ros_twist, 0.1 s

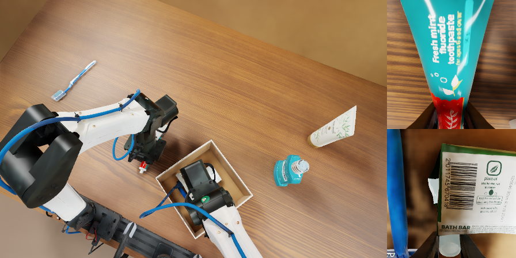R 174 -41 23, 7 6 -100, 89 -45 4, 18. L 207 165 16, -31 -1 -95, 9 -100 -2, 21. Camera 146 -21 778, 26 12 -96, 42 -91 0

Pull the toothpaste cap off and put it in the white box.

right_twist: {linear: {x: 0.011, y: 0.011, z: 0.035}, angular: {x: -0.04, y: -0.05, z: -0.01}}
right_gripper: {position: 0.030}
left_twist: {linear: {x: 0.010, y: 0.013, z: 0.039}, angular: {x: 0.07, y: -0.07, z: -0.04}}
left_gripper: {position: 0.042}
